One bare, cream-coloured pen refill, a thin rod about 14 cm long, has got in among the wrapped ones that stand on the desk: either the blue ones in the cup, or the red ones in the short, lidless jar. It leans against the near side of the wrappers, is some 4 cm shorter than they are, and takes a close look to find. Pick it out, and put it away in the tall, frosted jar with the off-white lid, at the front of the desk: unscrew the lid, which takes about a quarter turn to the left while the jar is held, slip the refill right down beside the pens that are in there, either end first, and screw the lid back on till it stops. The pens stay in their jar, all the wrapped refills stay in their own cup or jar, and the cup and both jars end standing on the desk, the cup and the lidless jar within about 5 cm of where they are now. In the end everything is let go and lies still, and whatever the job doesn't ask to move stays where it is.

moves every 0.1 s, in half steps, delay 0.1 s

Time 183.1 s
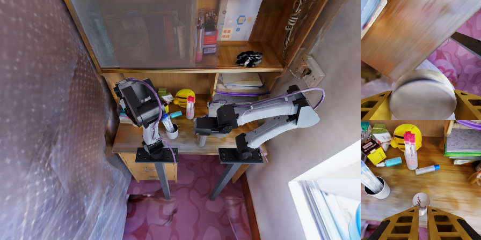C554 R534664373494563578600500508004 L441684381500600499569499427056

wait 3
R500504514498506501500
R501506531498512501500
R501508542498516501500
R495510544498516501500
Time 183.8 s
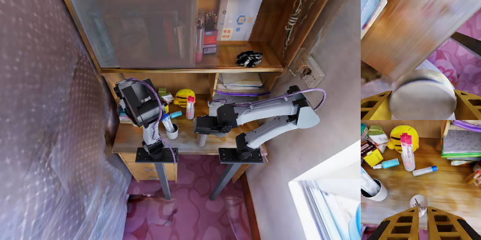C554 R536665375498562578600499504004 L441684381500600499569499427056

R488512537497510502500
R485510524498506504500
R483510521497504507500
R483512518496502505500
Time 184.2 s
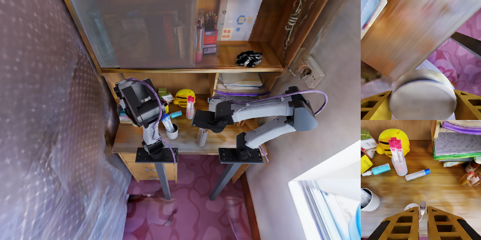C554 R537666380505562578600497496004 L441684381500600499569499427056

R487514520496504505500
R486514519496504505500
R485518514496502505500
R485520510494500506500
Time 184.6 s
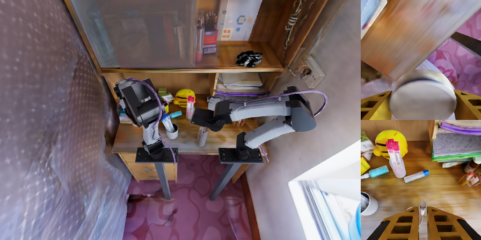C554 R538667383508562578600496494004 L441684381500600499569499427056

R486516507496500508500
R484510505496500508500
R482508505496500508500
R484508505494500506500
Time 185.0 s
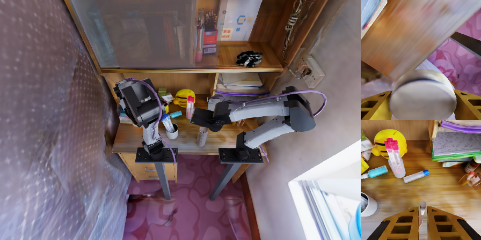C554 R538668383508562578600496493004 L441684381500600499569499427056

R484508505494500506500
R486506504496500508500
R487504502497498507500
R488502500
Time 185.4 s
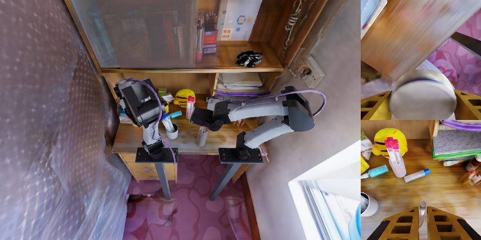C554 R537669383507563578600497493004 L441684381500600499569499427056

R494502502
hold
hold
hold
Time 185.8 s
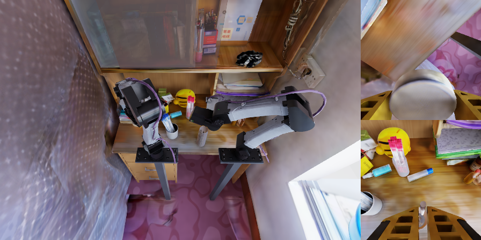C554 R535669384505563577600499494004 L441684381500600499569499427056

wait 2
R500504500
R500508500501502502500
R501516502
R502520503
R501520504
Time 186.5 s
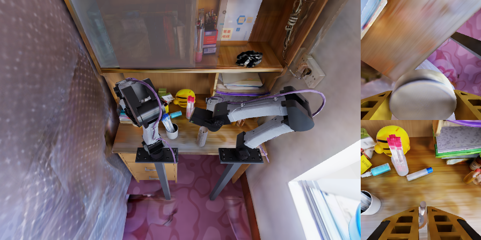C554 R536671384506564577600499494004 L441684381500600499569499427056

R499520506502504503500
R498520504
R498520504
R498520504
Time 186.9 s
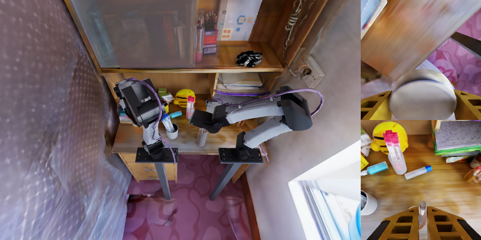C554 R537675384507564577600498493004 L441684381500600499569499427056

R496518505
R496520505
R495518503
R495520503
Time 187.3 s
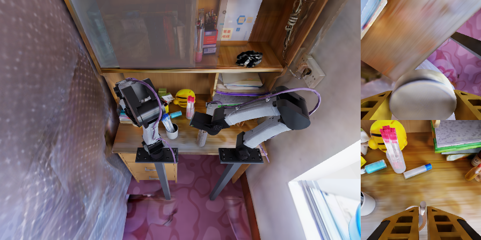C554 R537679384507564577600498492004 L441684381500600499569499427056

R494518502
R494520502
R492518503
R491520501
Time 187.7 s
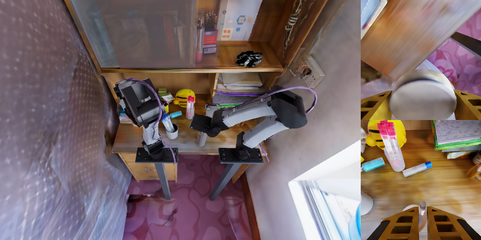C554 R537683384507564577600498492004 L441684381500600499569499427056

R491518501
R493520500
R493520500
R491520501502500506500
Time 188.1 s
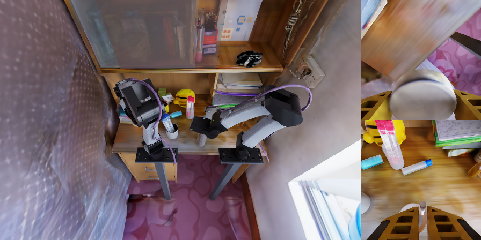C554 R537687384508564577600497492004 L441684381500600499569499427056

R492518503502500506500
R492518503
R493520500
R493522500
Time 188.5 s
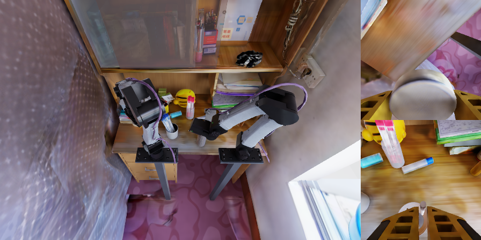C554 R537690384507564577600499492004 L441684381500600499569499427056

R493522500
R491522501
R491522501
R494522502
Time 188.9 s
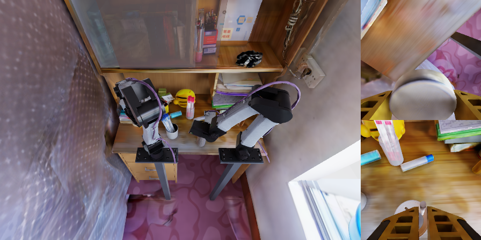C554 R537694384507564577600498492004 L441684381500600499569499427056

R496522501
R496518501501500502500
R497514499
R497508499501500502514
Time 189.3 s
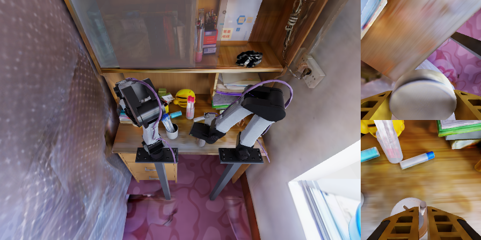C554 R537698384507564577600498492004 L441684381500600499569499427056

R497502499501500502510
R497500499501500502506
hold
hold
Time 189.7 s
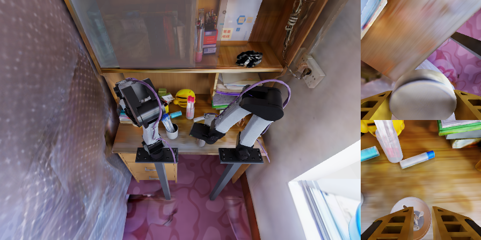C554 R537698384507564577600499492015 L441684381500600499569499427056

hold
R503488501492508513507
R510474501482514524507
R516464502474520534512
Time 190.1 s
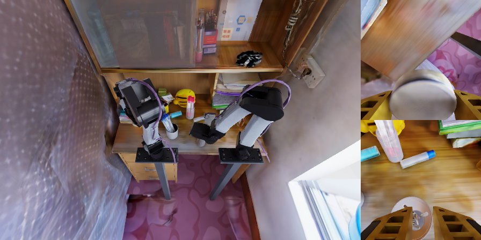C554 R537697384505566575599503490021 L441684381500600499569499427056

R519466497469520537509
R525484491463518534512
R526494488460516534508
R523502485459516536511
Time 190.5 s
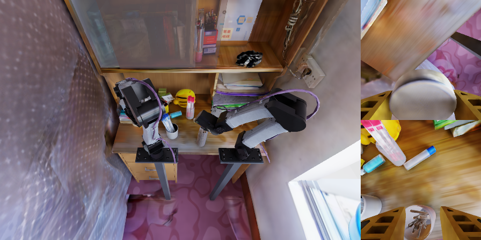C554 R540692386500574568595521478034 L441684381500600499569499427056

R520506482459514536508
R518512481460512538511
R517514479459510539508
R515514478460508541511
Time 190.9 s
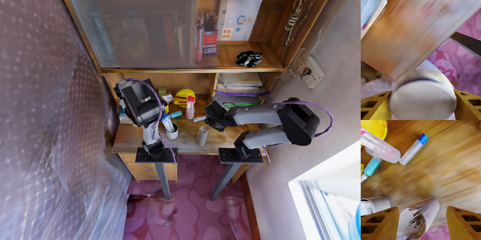C554 R545692387493583555585534460048 L441684381500600499569499427056

R510510479461506542508
R505508478462504544511
R503506479463504546508
R497504481464504547510
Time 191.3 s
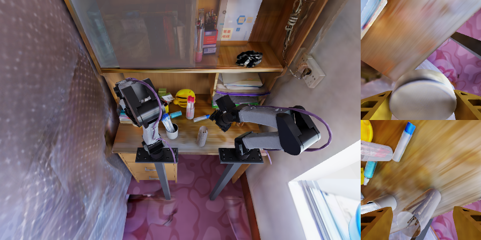C554 R551694387482589542572541443062 L441684381500600499569499427056

R492502481467504548507
R485502484468504550508
R479498490472504552505
R475498495475504550506 L531500499503500498500
